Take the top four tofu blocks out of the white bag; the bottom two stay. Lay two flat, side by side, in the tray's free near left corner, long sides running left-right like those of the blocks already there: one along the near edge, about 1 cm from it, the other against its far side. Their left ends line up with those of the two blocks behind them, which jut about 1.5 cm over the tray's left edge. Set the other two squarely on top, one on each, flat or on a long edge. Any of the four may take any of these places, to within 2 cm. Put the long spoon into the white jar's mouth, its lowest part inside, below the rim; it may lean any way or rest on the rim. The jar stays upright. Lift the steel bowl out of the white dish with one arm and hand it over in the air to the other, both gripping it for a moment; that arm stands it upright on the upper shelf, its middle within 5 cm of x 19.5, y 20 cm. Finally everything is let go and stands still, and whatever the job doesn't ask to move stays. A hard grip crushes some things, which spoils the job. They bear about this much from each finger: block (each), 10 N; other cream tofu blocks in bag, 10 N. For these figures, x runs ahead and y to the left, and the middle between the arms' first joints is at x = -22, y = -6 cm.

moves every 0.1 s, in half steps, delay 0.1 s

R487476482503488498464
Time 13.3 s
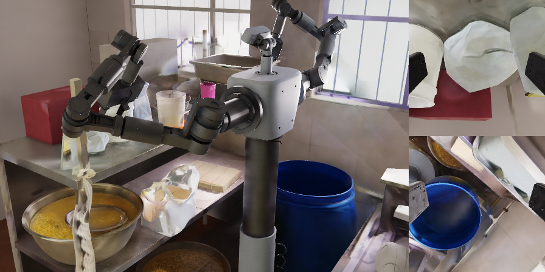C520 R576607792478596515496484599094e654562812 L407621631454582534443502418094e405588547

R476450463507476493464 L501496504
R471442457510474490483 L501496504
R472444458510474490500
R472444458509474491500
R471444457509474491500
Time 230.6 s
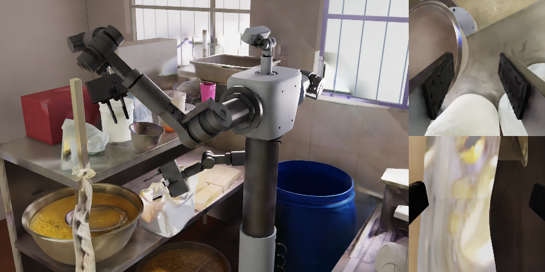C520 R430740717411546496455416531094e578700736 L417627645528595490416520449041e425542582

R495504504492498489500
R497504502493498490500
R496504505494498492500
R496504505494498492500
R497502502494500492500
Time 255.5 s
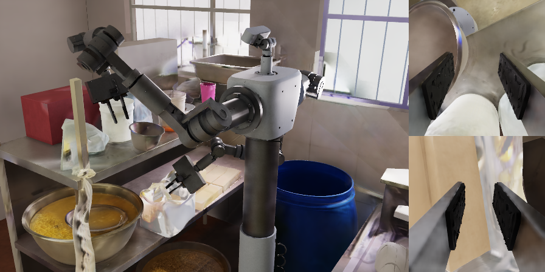C520 R452737709423563498446436555025e587703734 L417627645528595490416520449041e425542582

R482486503510484507500e501500494
R484486505510486507500e501500494
R486486505510488507500e502500496
R489488505507490507500e500500497
R492492506506494505500e502500499
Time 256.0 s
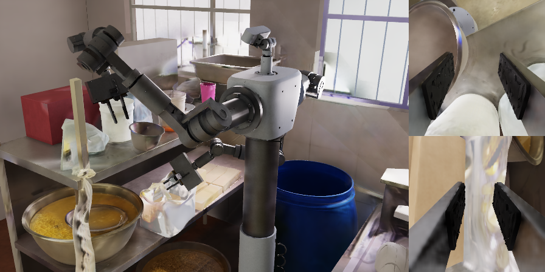C520 R448733710419558493444427539025e588703733 L417627645528595490416520449041e425542582

R495496504505496504500e500500497
R496496501e499500498
Re498500501
hold
hold
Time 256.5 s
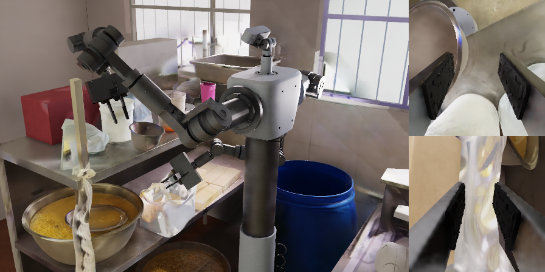C520 R447732710418556492445425536025e588703733 L417627645528595490416520449041e425542582

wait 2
R489502505500500500540
R478504511501500502540
R474502512502500503540
R474502509501500502530
R474502509501500502515
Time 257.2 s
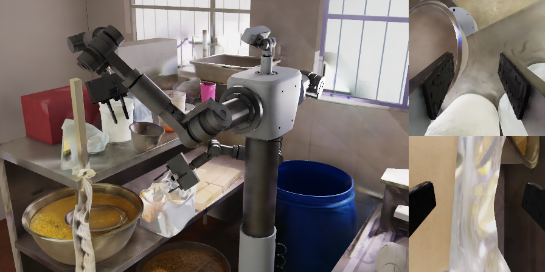C520 R443733712418556492445424535086e585702734 L417627645528595490416520449041e425542582

R474502509
R481500509e484494519
R484504509501500504500e490496520
R486510508504500505500
R487510509
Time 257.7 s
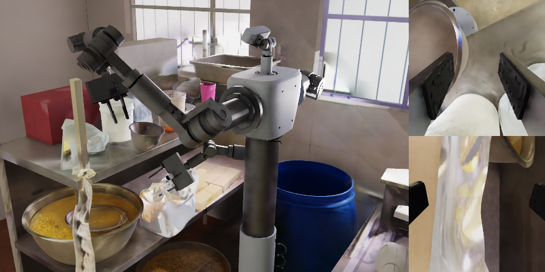C520 R437734715416554493447422534094e581701737 L417627645528595490416520449041e425542582

R489510508502500503500
R489508508
R490506507502500503500
R490506507
R494506505
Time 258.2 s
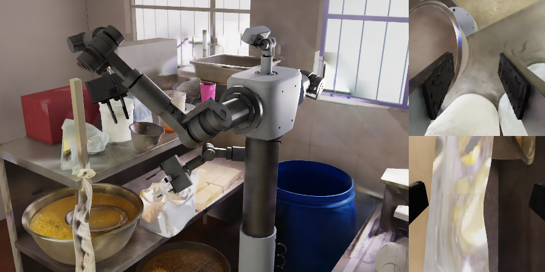C520 R434737716415552494449420533094e580700738 L417627645528595490416520449041e425542582

R494504502501498502500
R494506502
R496506505
R495504504501500502500
R495504504
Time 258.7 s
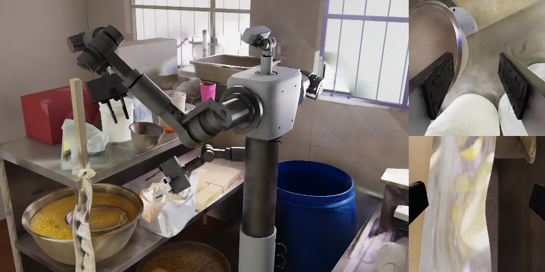C520 R433738717414551494450420532094e579700739 L417627645528595490416520449041e425542582

R497504502
R497504502501500502500
R497504502
R498504501
R498504501
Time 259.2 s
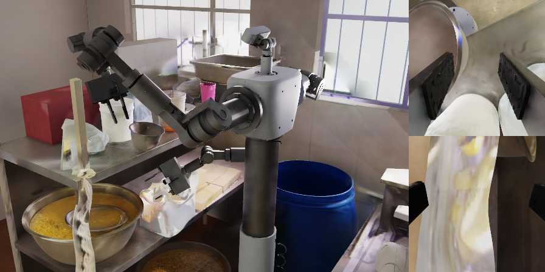C520 R432739718414550494451419532094e578699739 L417627645528595490416520449041e425542582

R498504501e497498512
R497504502e495496514
R497502502
R498502501
R498504501
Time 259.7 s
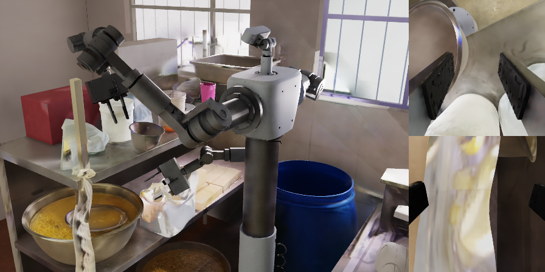C520 R432740718414550494451419531094e577699741 L417627645528595490416520449041e425542582

R498504501
R501506502
R500506500
R500504500
hold
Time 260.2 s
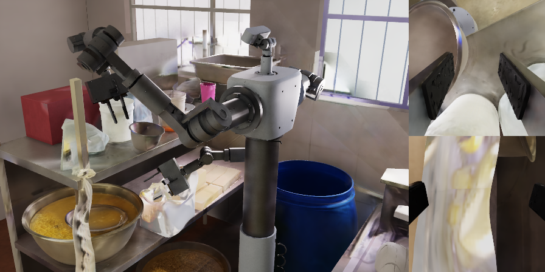C520 R431740718413549494452418532094e576698741 L417627645528595490416520449041e425542582

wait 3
R498504501495502494500
R495506504492502489500
R495506504492500489500
R497504502494500492500
R497502502494500492500
